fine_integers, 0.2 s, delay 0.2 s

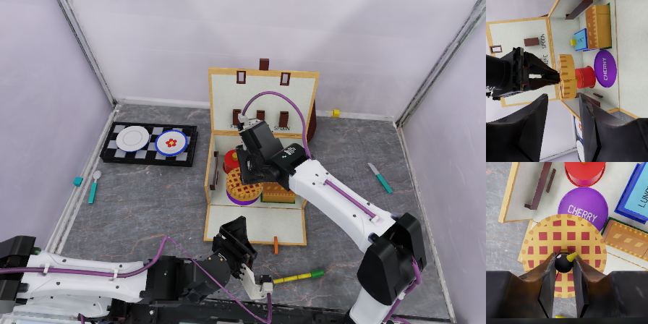R 339 5 188, 51 36 -78, 41 -90 -15, 20. L 180 2 208, 73 -60 -32, -33 10 -94, 37. Camera -83 -12 884, 55 3 -83, 8 -100 2
33855,454,18753,-26806,-5047,-8697,1993,17975,196,20754,-11053,19677,-15014,3656

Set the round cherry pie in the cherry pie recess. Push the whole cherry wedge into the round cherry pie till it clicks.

37965,1431,14289,-27126,-4316,-11028,0,17974,195,20753,-11060,19656,-15004,3603
